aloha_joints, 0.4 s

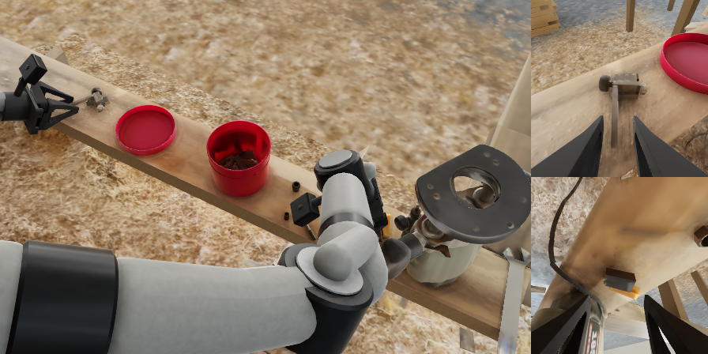R joints -55 38 -70 -68 -41 -1 -58, 533 -291 56, 20 -28 -94, 81 58 0, 53. L joints 10 32 18 -92 10 10 -49, 516 350 26, 76 -45 -47, -52 -86 -1, 29. Camera -14 -384 921, 51 27 -82, 47 -88 0
[0.180, 0.554, 0.307, -1.604, 0.181, 0.173, -0.856, 0.32, -0.962, 0.663, -1.223, -1.195, -0.722, -0.016, -1.015, 0.59]

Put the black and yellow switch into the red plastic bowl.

[0.180, 0.553, 0.307, -1.604, 0.180, 0.171, -0.856, 0.33, -0.921, 0.597, -1.184, -1.099, -0.734, 0.003, -1.020, 0.59]
